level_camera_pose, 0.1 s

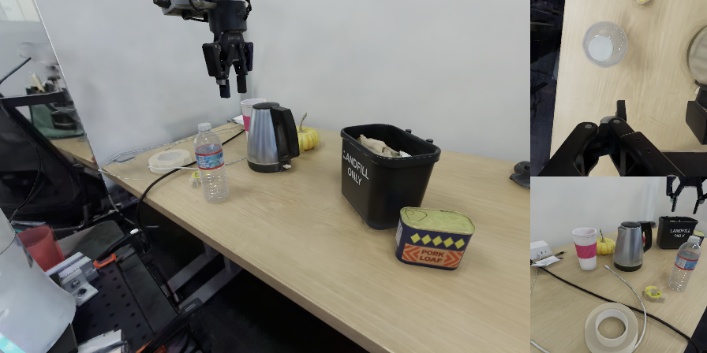R -75 100 594, -3 100 -1, 49 3 87, 60. Camera 356, -3 47 88, 100 6 0
R481525399497600499549503587060

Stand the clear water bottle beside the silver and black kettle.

R472526394499600500546500589060
